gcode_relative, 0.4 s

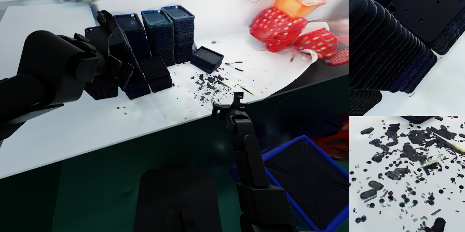R 549 -221 122, 93 2 -38, 2 -100 0, 99. L 531 212 347, 79 -2 -61, -33 -86 -39, 99. Base. Camera 218 26 566, 50 0 -86, 0 -100 0

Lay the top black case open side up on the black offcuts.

M100 (base) 15.0 -12.5 0.6
